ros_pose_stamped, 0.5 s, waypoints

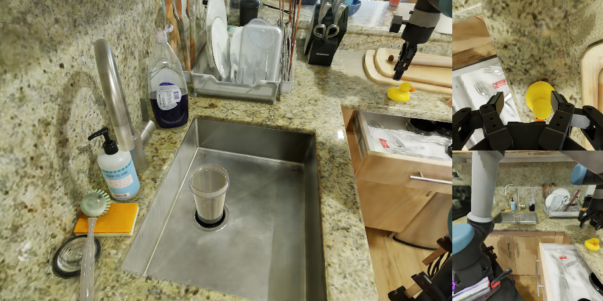R 591 -223 266, 0 0 -100, 63 -78 1, 64. Camera 57 656 673, 67 -31 -68, -41 -91 2
pose: {position: {x: 0.5911, y: -0.2229, z: 0.2660}, orientation: {x: 0.943, y: 0.332, z: 0.001, w: 0.002}}
gripper: {position: 0.0643}

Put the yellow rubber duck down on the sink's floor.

pose: {position: {x: 0.5736, y: -0.2741, z: 0.2582}, orientation: {x: 0.942, y: 0.334, z: 0.000, w: 0.003}}
gripper: {position: 0.0644}
